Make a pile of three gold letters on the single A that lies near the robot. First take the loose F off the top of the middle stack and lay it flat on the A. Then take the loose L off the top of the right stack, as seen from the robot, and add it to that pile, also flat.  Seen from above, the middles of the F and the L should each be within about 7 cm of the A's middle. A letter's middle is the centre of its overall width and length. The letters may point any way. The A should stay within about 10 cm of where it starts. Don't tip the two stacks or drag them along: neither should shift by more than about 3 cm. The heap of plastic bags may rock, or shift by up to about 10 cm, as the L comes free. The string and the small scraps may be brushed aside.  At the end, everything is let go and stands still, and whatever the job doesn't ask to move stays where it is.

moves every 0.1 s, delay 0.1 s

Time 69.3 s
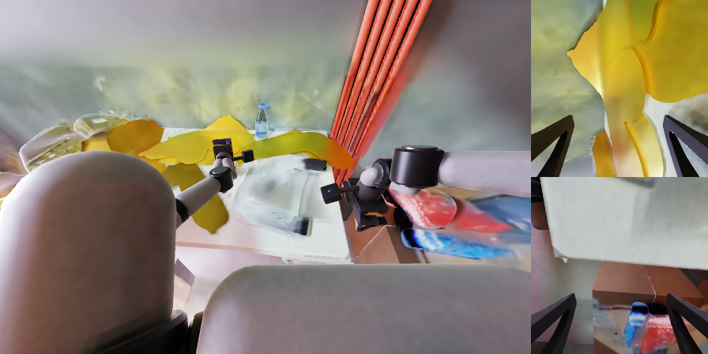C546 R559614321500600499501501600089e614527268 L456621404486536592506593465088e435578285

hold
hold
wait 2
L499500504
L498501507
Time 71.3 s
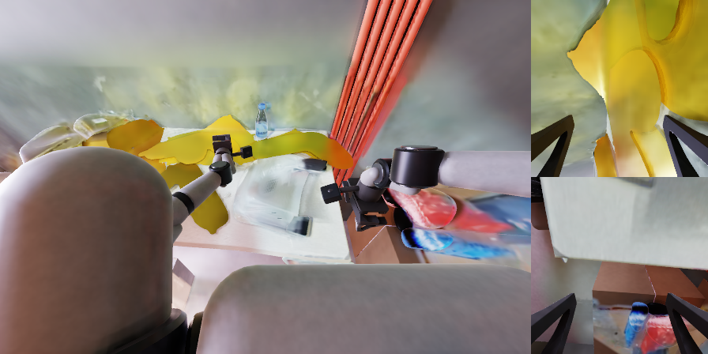C546 R559614321500600499501501600089e614527268 L454621412486535593506594465088e440577289

L500501505
L500501505
L500501506
L500501505
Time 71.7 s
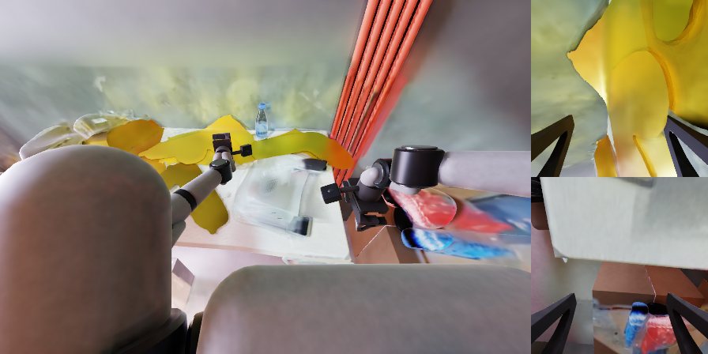C546 R559614321500600499501501600089e614527268 L454621414486535593506594466088e442577291

L500501503
hold
hold
hold
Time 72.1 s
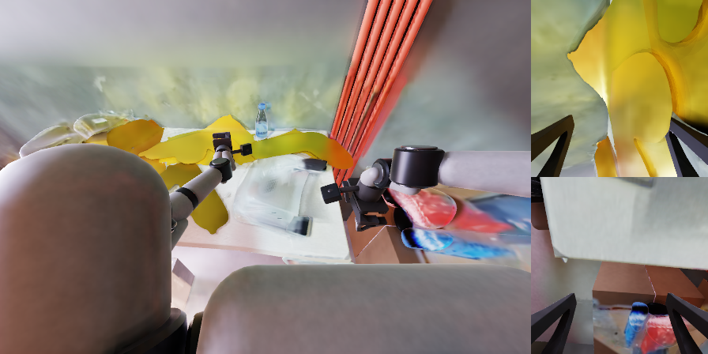C546 R559614321500600499501501600089e614527268 L454621415486535593506594466088e443576292

L500498502
L499495505
L499493511
L498494516
L499495518
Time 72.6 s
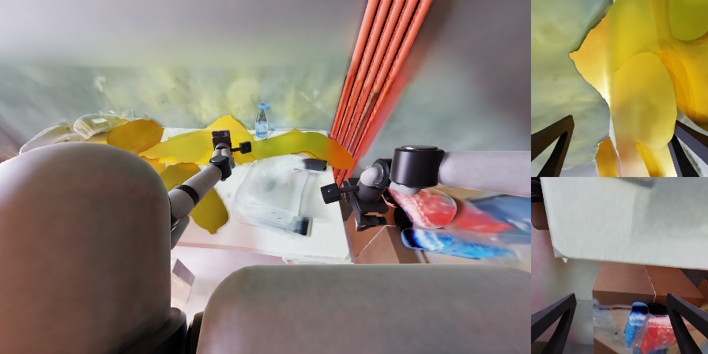C546 R559614321500600499501501600089e614527268 L452620419486535593505594466088e446575295

L501496519
L502495514501500500480
L503494508503500500480
L503495502504501500460
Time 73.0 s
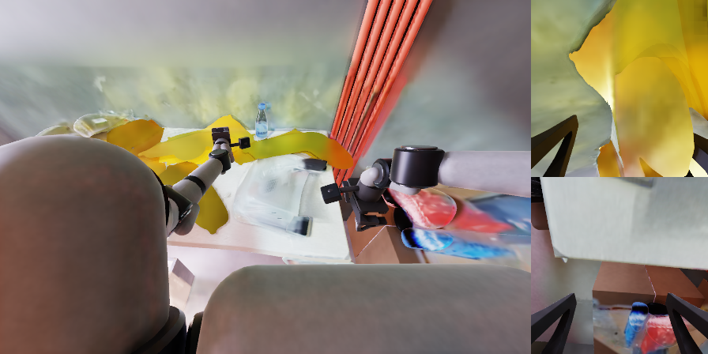C546 R559614321500600499501501600089e614527268 L452619424486534593506594466066e450573298

L501497498505500500472
L500497495505500501464
L499498494505500501482
L497500493504500501471
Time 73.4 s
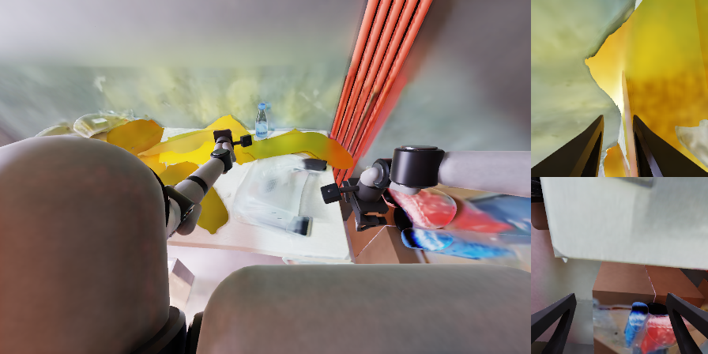C546 R559614321500600499501501600089e614527268 L454615424487527595505596474018e451574298

L496502493503499501481
L498502495502499501493
L500502497e499507496
L501496493501500501500e492509490
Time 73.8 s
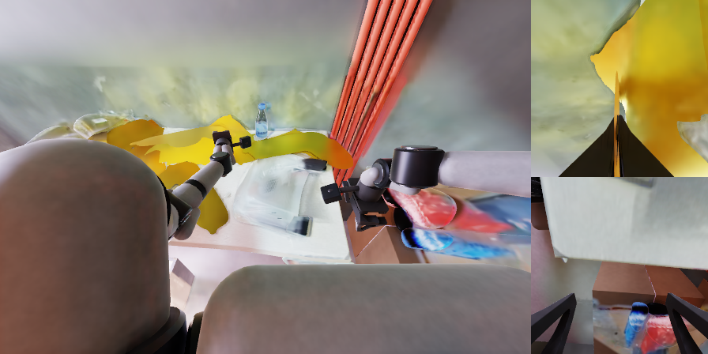C546 R559614321500600499501501600089e614527268 L453614422486523596504597478000e448576295

L500491488502500500500
L500490485
L496494484501499501500
L496500488
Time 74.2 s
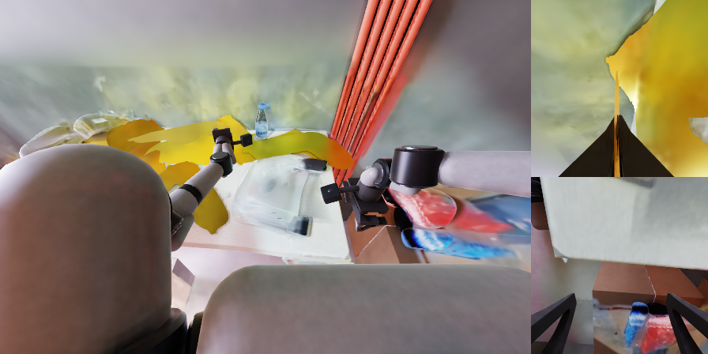C546 R559614321500600499501501600089e614527268 L454608418486519597503598482000e445578292

L498504494
L499506497
L499505497
L500504497
L500504497
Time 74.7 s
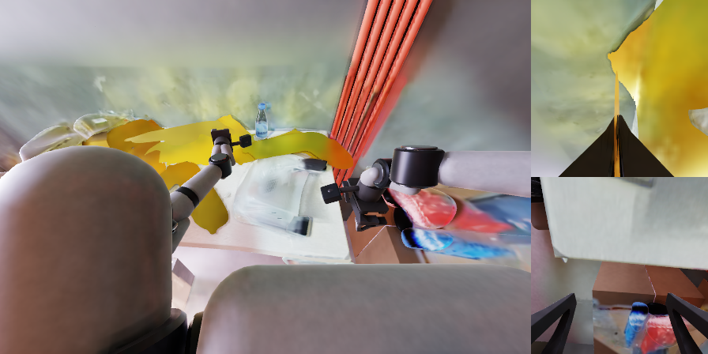C546 R559614321500600499501501600089e614527268 L454609418486519597503598481000e443578291

L500504498
L499502499
hold
hold
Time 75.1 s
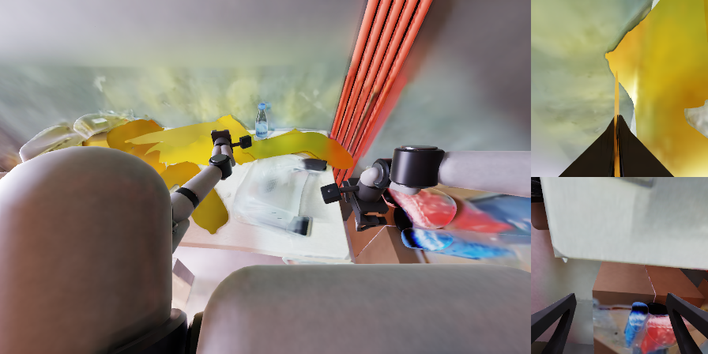C546 R559614321500600499501501600089e614527268 L454610417486519597503598481000e443578290

hold
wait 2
L500500488500499500500
L499500476500498500500
L497502461499496500500
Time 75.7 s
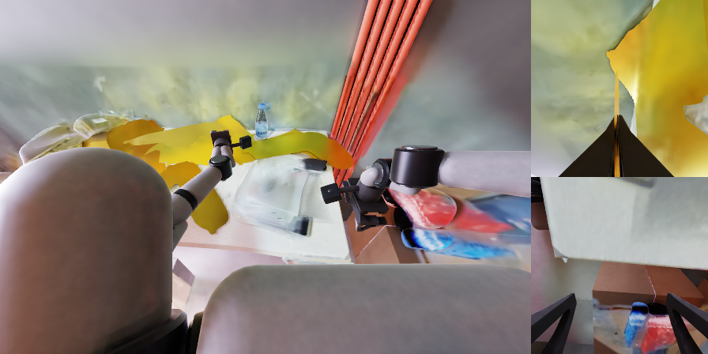C546 R559614321500600499501501600089e614527268 L454608411484518597504598482000e438579285

L493504452498495500500
L494504448498495500500
L493504448499495501500
L494503449499495501500
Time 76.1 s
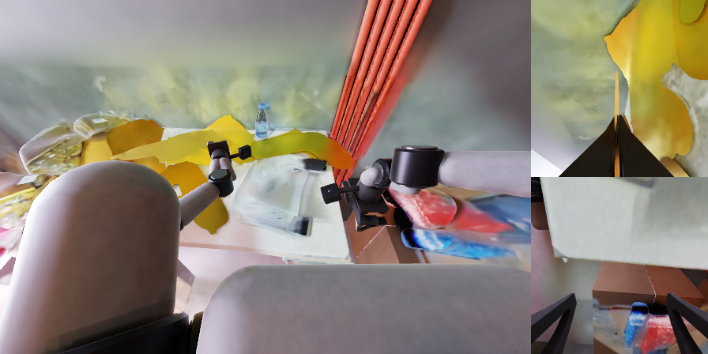C546 R559614321500600499501501600089e614527268 L452609391477520595505598480000e429581273

L495503449499495500500e484504467
L496503452499495500500e487506468
L496505455499496500500
L497508462498497498500
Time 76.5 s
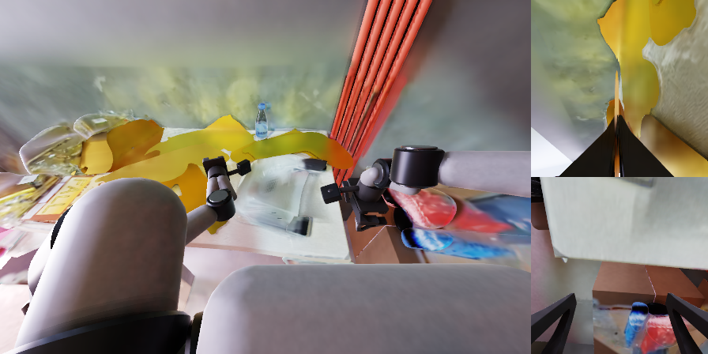C546 R559614321500600499501501600089e614527268 L452611372472523593508597478000e424582262

L499509466498498496500
L500511472498498495500
L499511477498498495500
L498506488499498497500e502508486
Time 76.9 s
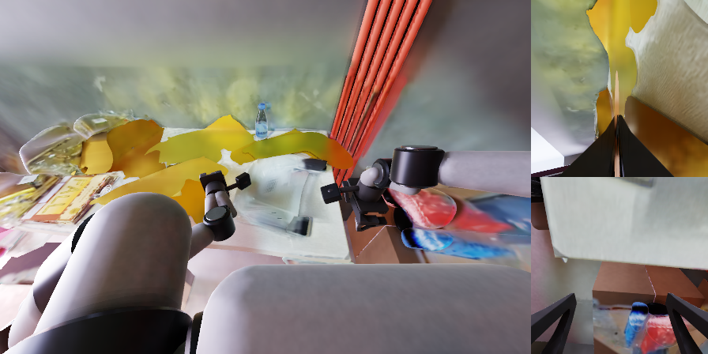C546 R559614321500600499501501600089e614527268 L452616361472528592515596475000e422583255

L498500496e503506492
L499497501
L500496502
L500496502
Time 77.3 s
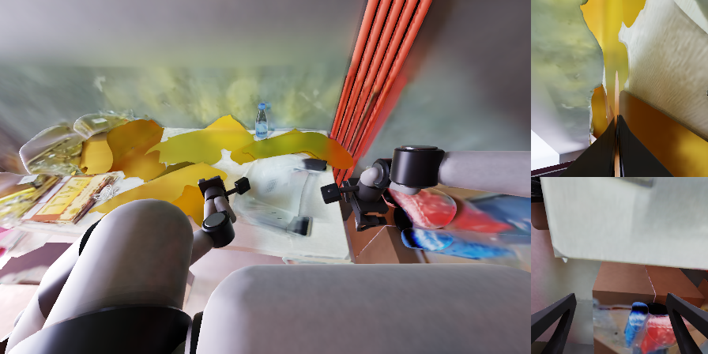C546 R559614321500600499501501600089e614527268 L452617360471529591515596475000e422584253

L500496502
L500497502
L500498502
hold
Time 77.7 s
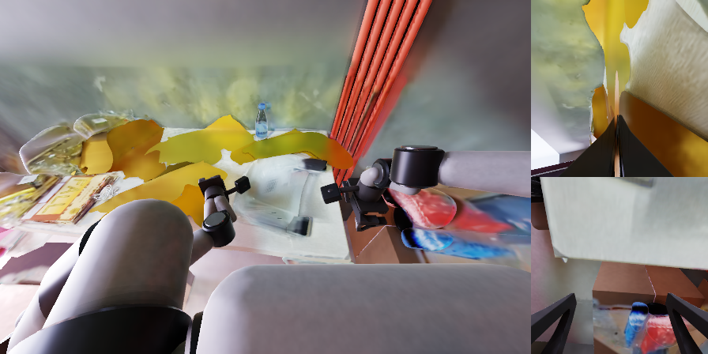C546 R559614321500600499501501600089e614527268 L452616361471528592515596476000e422584253

hold
hold
hold
R503499506504499501500 L499501501498501501520
R507498512509498502500 L499501502497501502520
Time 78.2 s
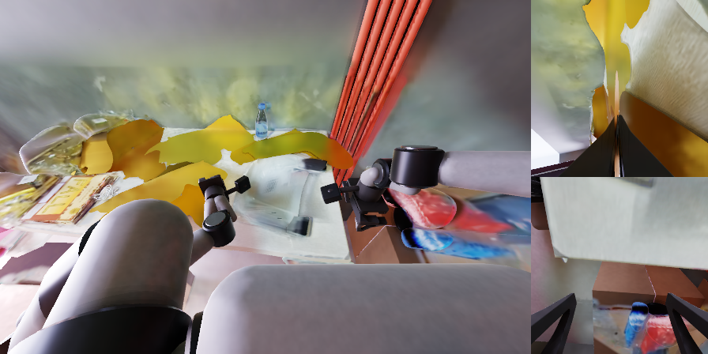C546 R559614321500600500500500600089e614527267 L452616361471529591516595475004e422584253

R512496519514497502500 L498501503496501502535
R515496522516496502500e502483483 L499501503496501502522
R515495524518495503500e501482483 L498501502496501502532
R518494525518496502500 L499502502496502502521
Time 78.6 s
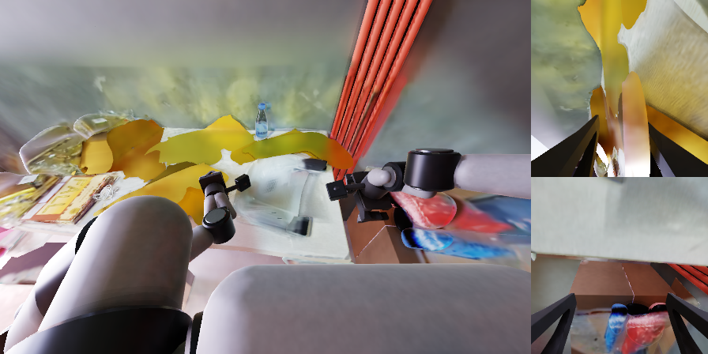C546 R563613330494597524494476597089e615523262 L452616362472533590514594470051e421582256

R519493525518497502500 L497503503496502502532
R518494524517496502500 L498503502496501502522
R519497523517496503500 L501504495495501501523
R519495525518496502500 L503503488495501501512
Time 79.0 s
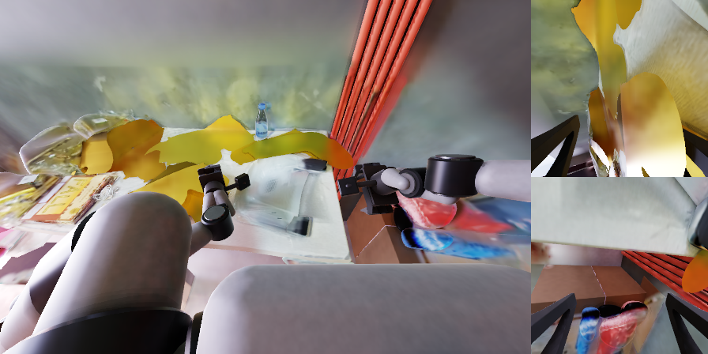C546 R567610339488589544490455589089e616520257 L452617362472537589513593466082e420579257

R519496524517497502500 L505502478495501501507
R517496524517496503500 L510501471495501500500
R517496523517496503500e499501502 L509499468494501499500
R518496522517496502500e499503504 L508499466493501498500
